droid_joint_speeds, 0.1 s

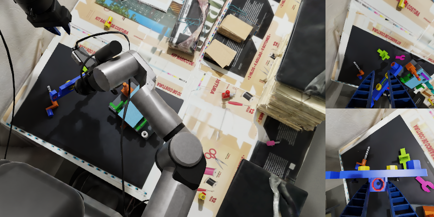R joints -83 -17 58 -69 -94 66 -93, 346 199 136, -15 60 -78, 86 -31 -40, 32. L joints -100 69 -85 -63 112 92 44, 458 306 226, -2 -9 -100, 49 -87 7, 27. Camera 229 -168 971, 19 10 -98, 44 -90 0

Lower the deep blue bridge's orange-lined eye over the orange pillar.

[0.02, -0.04, -0.06, 0.11, -0.05, -0.03, 0.59, 0.83, 0.01, -0.02, 0.00, 0.04, 0.00, 0.00, 0.07, 0.74]
